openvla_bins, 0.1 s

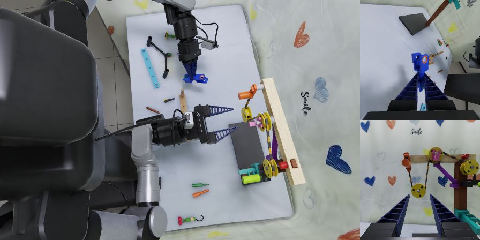R 160 -4 690, 92 -25 -30, 16 95 -28, 56. L 55 -175 937, 23 91 35, -52 41 -74, 16. Camera 970, 0 -27 -96

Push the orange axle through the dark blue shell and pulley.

128 134 133 126 108 137 139 139 137 117 126 143 121 0
